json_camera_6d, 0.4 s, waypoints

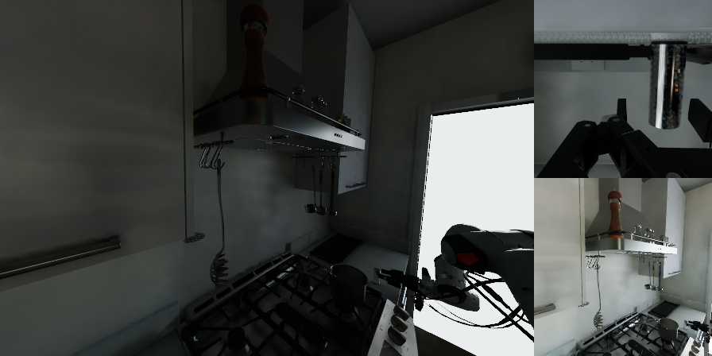R 656 547 958, -70 4 72, -71 5 -70, 61. Camera 677, 2 -100 -9
{"arm": {"position": [0.656, 0.547, 0.958], "rotation": [0.063, 0.998, 0.000, -0.714, 0.045, -0.699], "gripper": 0.061}}

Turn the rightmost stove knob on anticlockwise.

{"arm": {"position": [0.676, 0.543, 0.888], "rotation": [0.176, 0.978, -0.116, -0.705, 0.043, -0.708], "gripper": 0.061}}
